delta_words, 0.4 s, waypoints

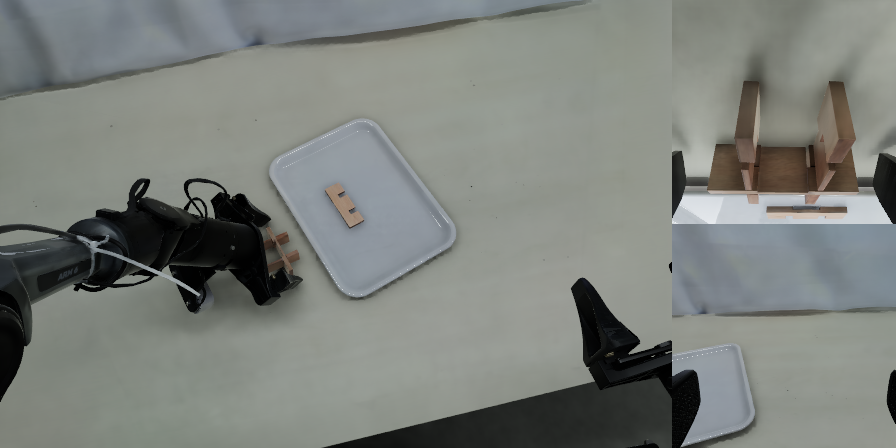R 282 430 142, -24 18 95, 97 5 24, 99. L -87 630 256, 49 83 26, -48 0 88, 98. Camera 653, 0 90 43, 100 0 0

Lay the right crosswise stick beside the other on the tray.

R right 0 L away 1 tipaway 0 close 35
